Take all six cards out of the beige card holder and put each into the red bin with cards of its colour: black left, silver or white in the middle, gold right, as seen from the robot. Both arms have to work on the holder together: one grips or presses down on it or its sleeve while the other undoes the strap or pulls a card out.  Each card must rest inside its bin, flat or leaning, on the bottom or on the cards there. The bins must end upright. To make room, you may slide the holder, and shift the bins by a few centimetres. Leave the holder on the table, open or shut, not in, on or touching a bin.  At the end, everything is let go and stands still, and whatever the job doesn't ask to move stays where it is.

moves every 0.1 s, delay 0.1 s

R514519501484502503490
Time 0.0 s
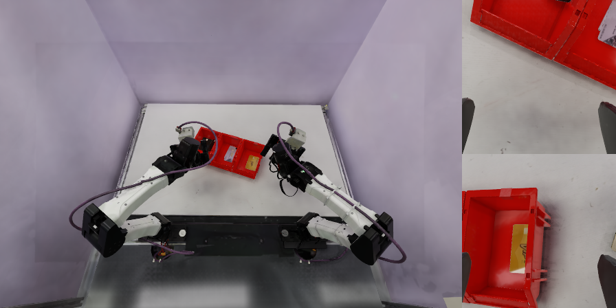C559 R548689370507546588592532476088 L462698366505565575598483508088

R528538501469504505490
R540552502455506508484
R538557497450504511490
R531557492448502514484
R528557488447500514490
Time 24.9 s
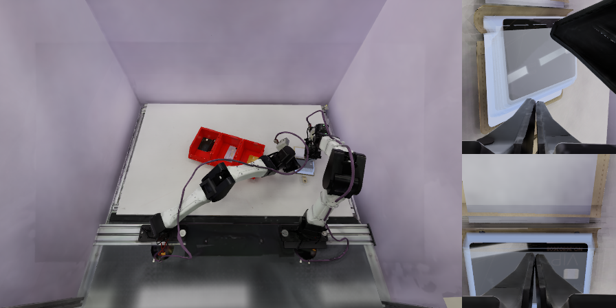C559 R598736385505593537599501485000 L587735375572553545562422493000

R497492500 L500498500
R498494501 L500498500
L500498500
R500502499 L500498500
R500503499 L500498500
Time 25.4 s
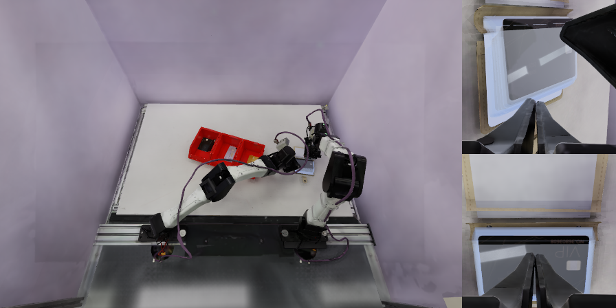C559 R597733386506592540599500485000 L587735375572553545562422493000

R500502499 L500498500
R500502500
L500498500
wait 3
R500505499 L497500501
R499508498 L494502502500499500500
R499508498 L494501502
R499506499 L496497502
R499503501 L497496503
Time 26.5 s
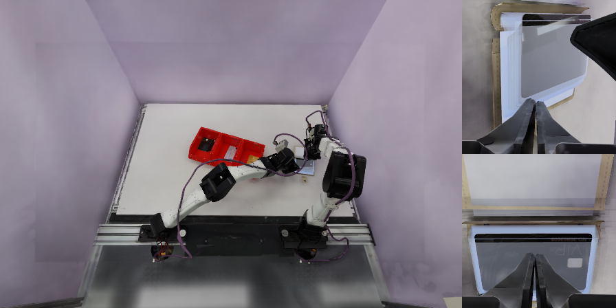C559 R597735384506592538599500484000 L586738374571554545563422494000

R500502502 L497497502
R500502502 L497500503
R500502501 L496503502
R500502501 L496504502
R499502500 L496504502
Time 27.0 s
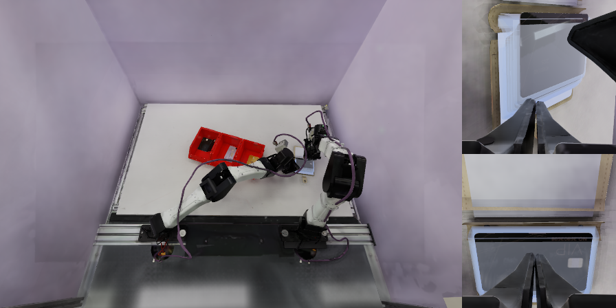C559 R597735385506592539599500484000 L586738374572552545561421493000

R499502500 L495504501
L495503501
L495504501
L495504501
L495504501
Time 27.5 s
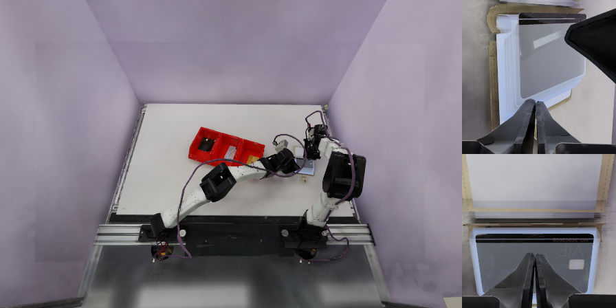C559 R596735385506592540599500485000 L586738374573551546561421493000

L496504500
L496504499
L497504499
L497503499
L498503500
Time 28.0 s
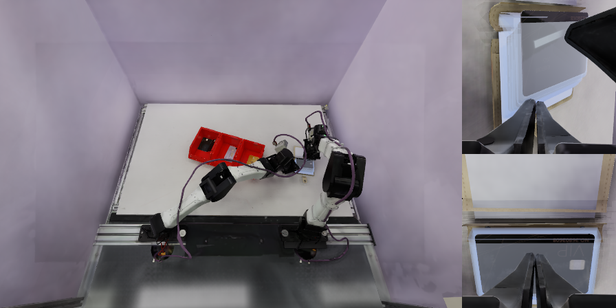C559 R596735385506592539599500484000 L586738374572552545561421493000

L498503500
L499502500
L499503500
L499502501
L499502501
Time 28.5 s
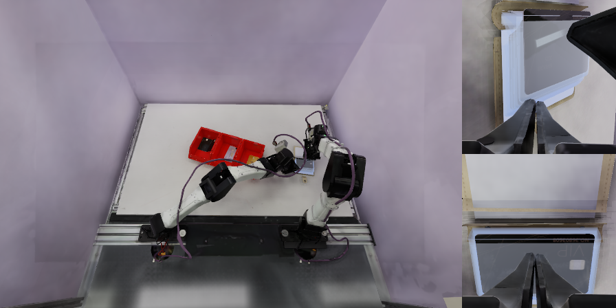C559 R596735385506592539599500484000 L585738374572553545562422493000

L499502501
L499502501
hold
L499502501
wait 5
L500485500
L500468500
L500469500
L503469501
L508470503503500494500
L512471505504500492500
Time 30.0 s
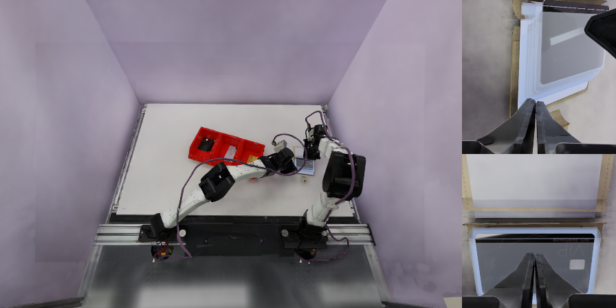C559 R596735385506592539599500484000 L583739373567560544568426497000

L513471506505501491500
L515474507505501491500
L516476507505501490500
L517477508505501490500
L515481507504501491500
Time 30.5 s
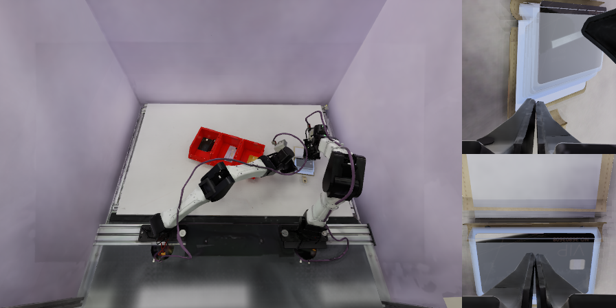C559 R596735385506592539599500484000 L583738373567560544568427497000

L514483506504501491500
L513487505504501492500
L512490504503501493500
L512490504503501493500
L512490504503501493500
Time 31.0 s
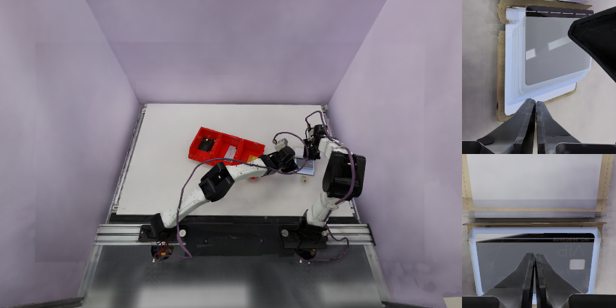C559 R596735385506592539599500484000 L584736374568558545567425496000

L510491503503501494500
L508492502502501495500
L506492501501501496500
L504493500501501497500
L502496499
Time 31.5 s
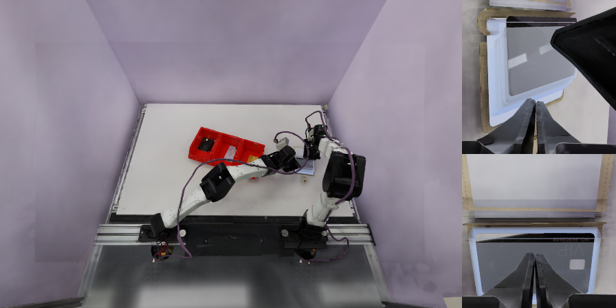C559 R596735385506592539599500484000 L586734375571554546563422494000

hold
L499502498
L499502499
L499502498
L499502499
L499502499
L499502499
L499502499
L499502499
L499502499
L499502499
L499502499
L499502499
hold
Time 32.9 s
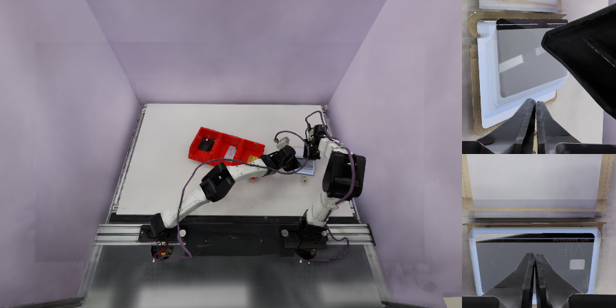C559 R596735385506592539599500484000 L587733375571552547562422493000

hold
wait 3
L499506500
L499510500
L499511500
L499512500
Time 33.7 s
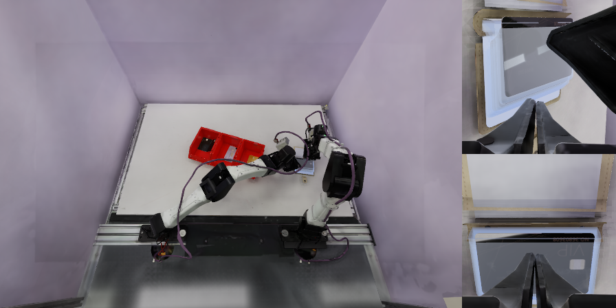C559 R596735385506592539599500484000 L586734375571553546563422494000

L500512501
L501512501
L501512501
L500515501
L500515501
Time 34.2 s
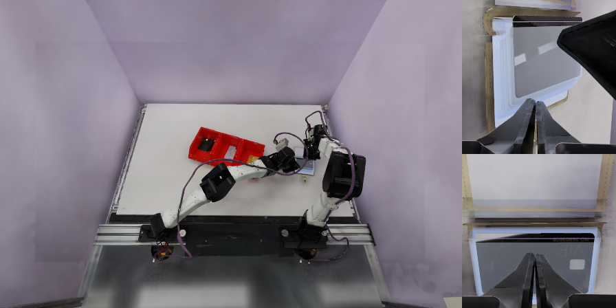C559 R596735385506592539599500484000 L586736375571553546563422494000

L500513501
L500510502
L500509502
L499510502
L499509502
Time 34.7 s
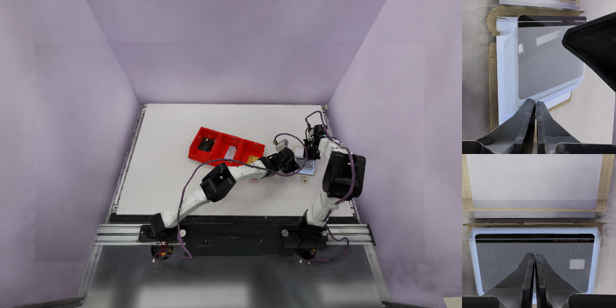C559 R596735385506592539599500484000 L586737375572553546562422493000

L498509501
L497509501
L496509501
L496509501
L496509501
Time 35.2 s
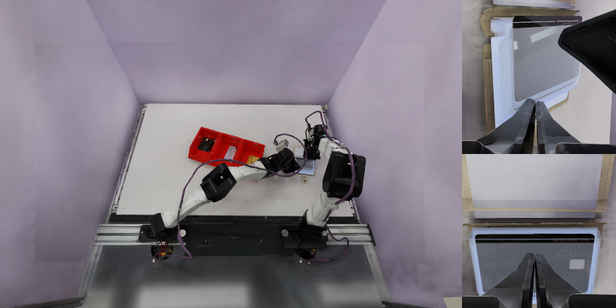C559 R596735385506592539599500484000 L587738375573551546560420492000

L496508501
L496508501
L496508501
L496508501
L496508501
L496508501
L496508500
L496507500
L497507500
L497507500
L497507500
R501504501 L497507500
R501508502 L497507500
R501511503 L497507500
R501512503 L497507501
R501512503 L497507500
R501513502 L497507500
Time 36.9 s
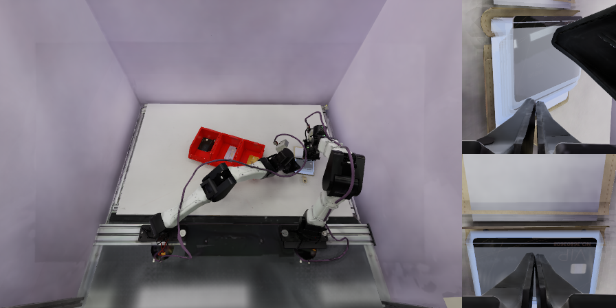C559 R596737385506592538599500484000 L587738375573551546560420492000

R501515502 L497506500
R501517501 L497507500
R501517502 L497507500
R501517503 L497506500
R500516501 L497507500
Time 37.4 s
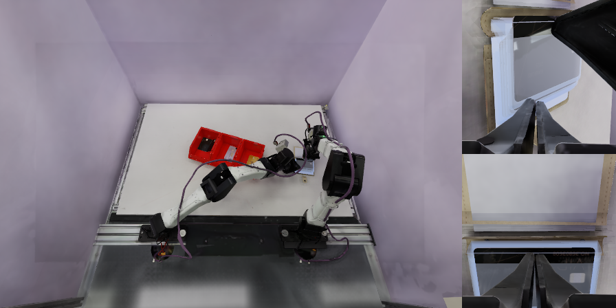C559 R597737387506591541599500484000 L587738375573551546560420492000

R500516501497499501500 L497506500
R500515501497499501500 L497506500
R500515502497499501500 L497507500
R500515501497500501500 L497506500
R500516500497500501500 L497506500
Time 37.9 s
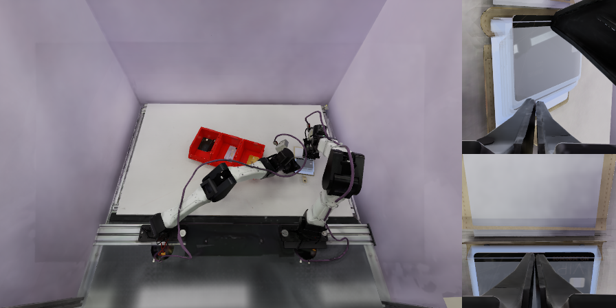C559 R597737388506591542599500484000 L587738375573551546560420492000

R500515499497500501500 L497506500
R500515499497499501500 L497506500
R500515498497499501500 L497506500
R500515498497499501500 L497506500
R500515498497500501500 L497506500
R500515498497500501500 L497506500
R500515499497500501500 L497506500
R500515500497499501500 L497506500
R500515501497499501500 L497506500
R500515501497499501500 L497506500
R500516500497500501500 L497507500
R500515499497500501500 L497506500
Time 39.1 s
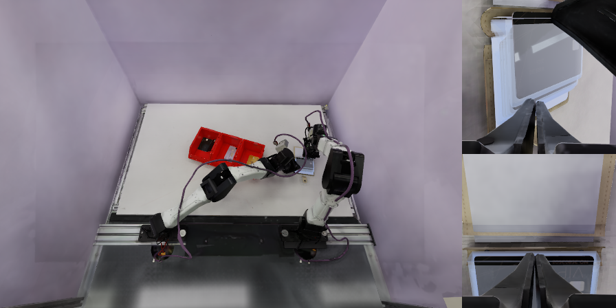C559 R597737389507590543599500484000 L587738375573551546560420493000

R499515494495500501500 L497506500
R498513490494499501500 L497506500
R498511488493499501500 L498505500
R498508488494500501500 L498505500
R498508488494500501500 L498505500
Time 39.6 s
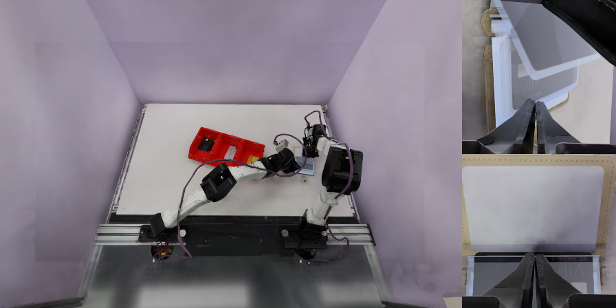C559 R598739392507589544599500484000 L587738375573551546560420493000

R498507489494500501500 L498505500
R498501493494500501500 L498505500
R499496498495500501500 L498505500
R499488499495500501500 L498505500
R499482497496500501500 L498505500
R499474495 L498505500
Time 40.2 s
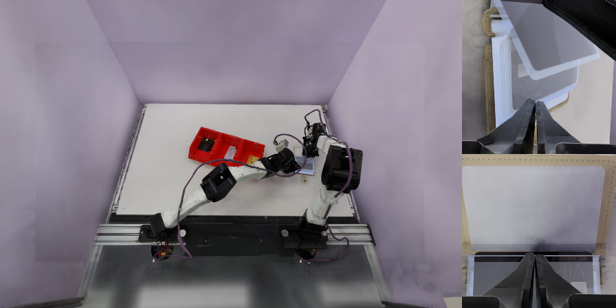C559 R598739391506591540599500484000 L587738375573551546560420493000

R499468495 L498505500
R499471497 L498505500
R500473501503500500500 L498505500
R501474506506500499500 L498505500
R502475510507500499500 L498505500
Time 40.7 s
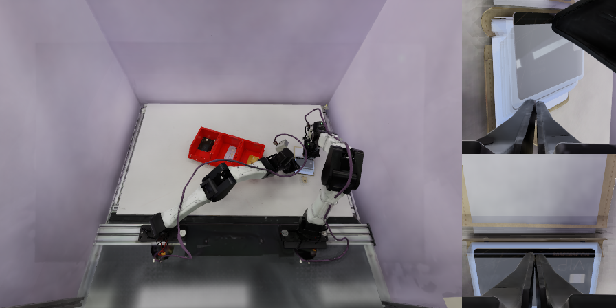C559 R597737387505594533599501484000 L587738375573551546560420493000

R502475511508500499500 L498505500
R502475512508500499500 L498505500
R502476513509500499500 L498505500
R502481514508500499500 L498505500
R502490510506500499500 L498505500
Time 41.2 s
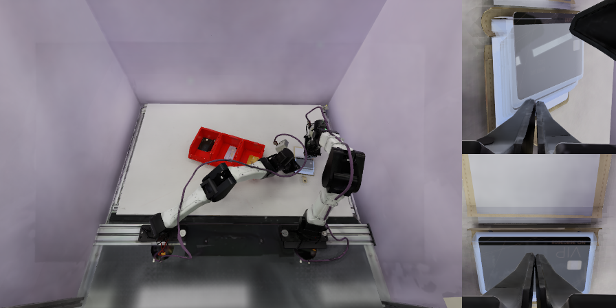C559 R597732388505593535599500484000 L587738375573551546560420493000

R501498507 L498505500
R501503504 L498505500
R501503503 L498505500
R500503502 L498505500
R500504501 L498505500
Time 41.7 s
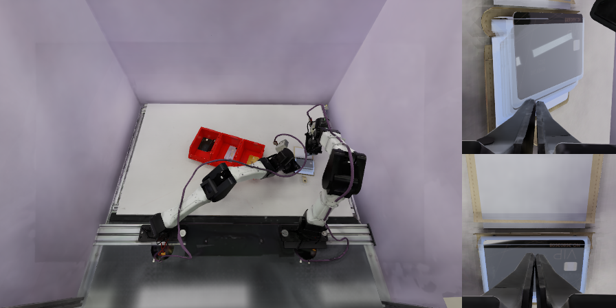C559 R597730390506592539599500484000 L587738375573551546560420493000

R500504499 L498505500
R500504498 L498505500
R500505497 L498505500
R499505497 L498505500
R499505497 L498505500
R499505497 L498505500
R499504497 L498505500
R499504497 L498505500
R499504498 L498505500
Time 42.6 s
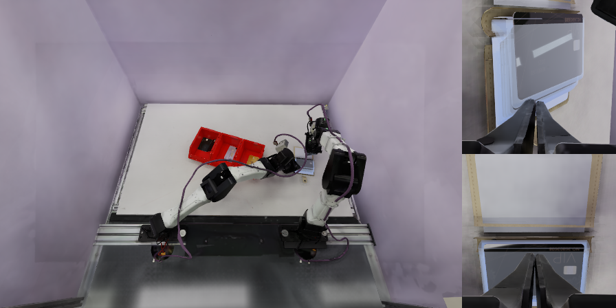C559 R598730390506591540599500484000 L587738375573551546560420493000

R500503498 L498505500
R500503499 L498505500
L498505500
L498505500
L498505500
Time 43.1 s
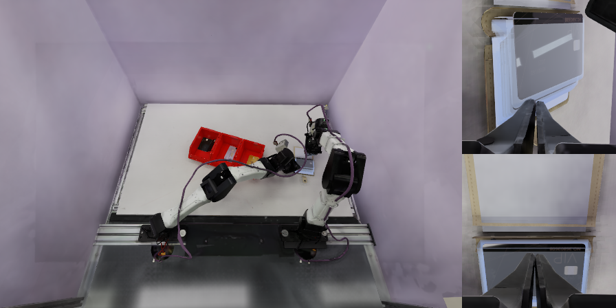C559 R597731390506592539599500484000 L587738375573551546560420493000

L498505500
R500502498 L499492500
R500505497 L499482500
R499506496 L500474500
R500505498 L500469500
R500505498 L502469500
R500506498 L503470501
R500505499 L504469502502500496500
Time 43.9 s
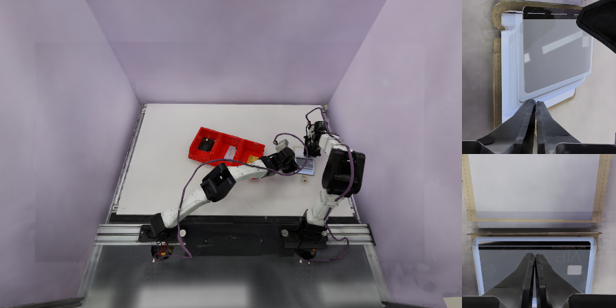C559 R597734387506593537599500484000 L586738374570556544564424495000

L505472503503500496500
R501495505503500499500 L505475504503500496500
R502494505 L505477505503500496500
R501495504 L505479506503500495500
R501495503 L505482507503500495500
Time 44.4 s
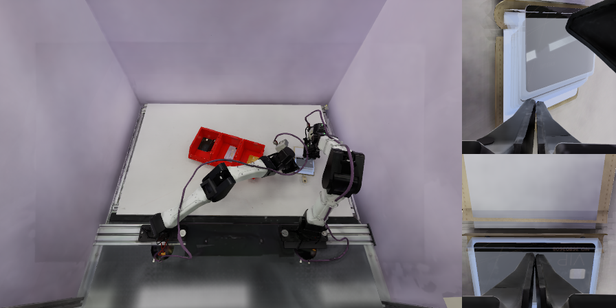C559 R597736386506593537599500484000 L585738374570557544565424495000

R501495503 L505484507503500495500
R501495502 L505483507503500495500
R500495502 L505483507503500495500
R500496502 L505483507503500495500
R500496502 L505483507503500495500
R500496502 L505483507503500495500
R500496502 L505484507503500495500
R500496502 L505484507503500495500
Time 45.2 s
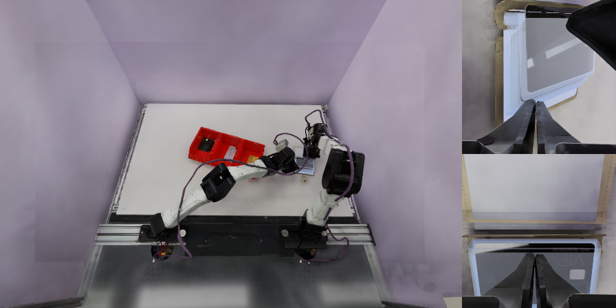C559 R597736387506592538599500484000 L585738374570556544565424495000

R500497501 L505484506503500496500
R500498501 L505485504502501496500
L505485502502501496500
L505486499502501497500
L505487498502501497500
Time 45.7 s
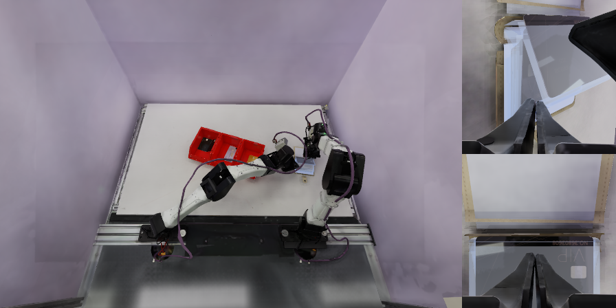C559 R597735387506592539599500484000 L585737377570555546564423495000

L506488496501501497500
L506488496501501497500
L506488496501501497500
L506488496501501497500
L506489496501501497500
L505489497501501497500
L504489498
L503490499
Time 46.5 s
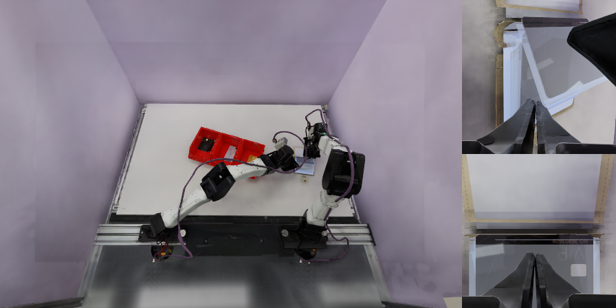C559 R597735387506592539599500484000 L585737377570554546563423495000

L502492499
L502493499
L501493499
L501494499
L501494499
L499494495
L496494491
L494495487
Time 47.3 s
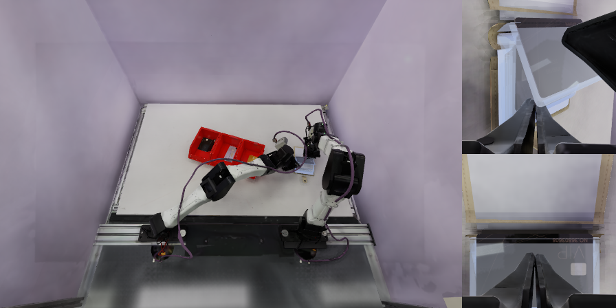C559 R597735387506592539599500485000 L585736377571553546563422494000

L493496484
L496495488
L498497492
L501492499
L502488504
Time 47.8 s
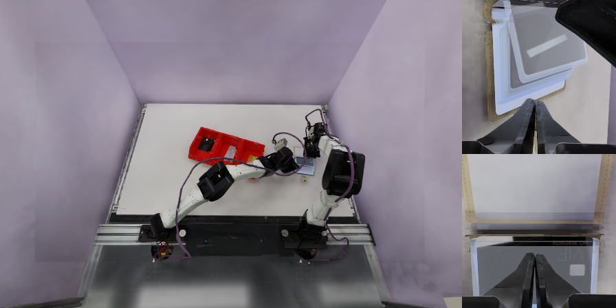C559 R597735387506592539599500485000 L584734374572552546562422493000

L502491505
L503495507
L500509507498499502500
L498522506497499505500
L497529503496499506500
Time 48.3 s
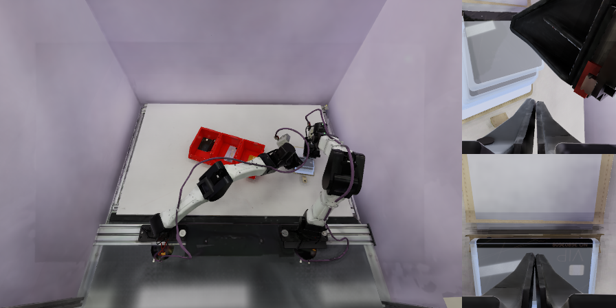C559 R597735387506592539599500485000 L587725375574547547558419491000

L496534501496499507500
L494540500495500508500
L493541499495500508500
L494539500496500507500
L494537500496500506500
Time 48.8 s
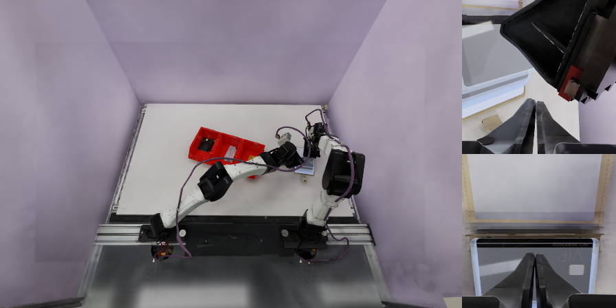C559 R597735387506592539599500485000 L588724376574547547558419490000

L495534500496500506500
L495525500497500505500
L497511500
L499496502
L502488502
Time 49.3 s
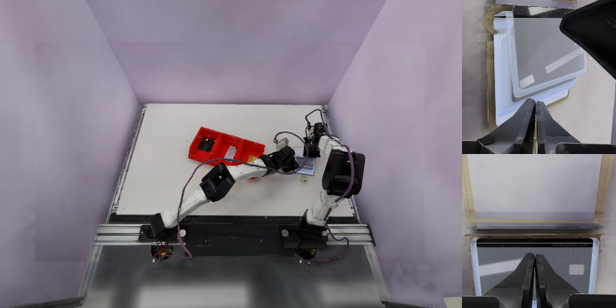C559 R597735387506592539599500485000 L586736375570555545564423494000

L502488501
L503488501
L503489500
L502490501
L502492500
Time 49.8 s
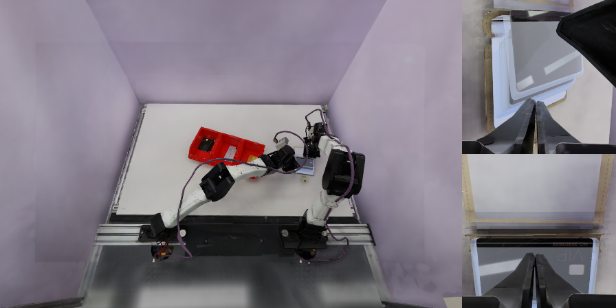C559 R597735387506592539599500485000 L586735376571554545563423494000

L501493500
L501493500
L501493500
L501494500
L501494500
L501494500
L501494500
L501494500
L501495499
L500496499
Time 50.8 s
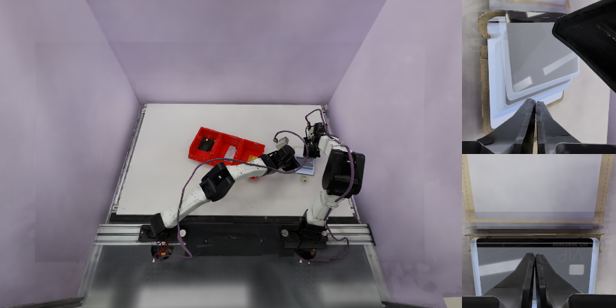C559 R597735387506592539599500485000 L586734376571554546563422494000

L500497499
hold
L499504499
L499507499
L499508499
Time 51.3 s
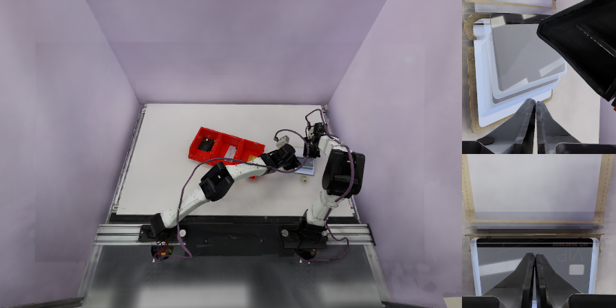C559 R597735387506592539599500485000 L586731376572552546561421493000

L499508499
L499510503
L499514507
L500517507
L499520507
L498527506
L497534504498500503500
L497536503498500503500
L497539503498500503500
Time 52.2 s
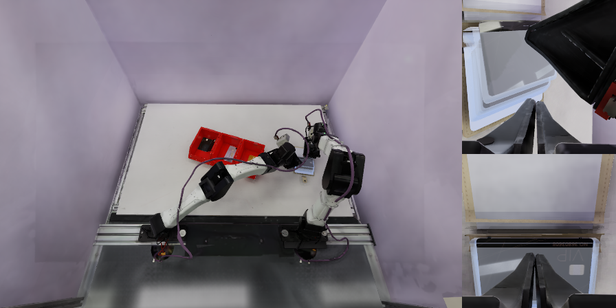C559 R597735387506592539599500485000 L587729377573550547560420492000

L496543503498500504500
L495545502498500504500
L494545501497500505500
L494543501497500505500
L495539502497500505500
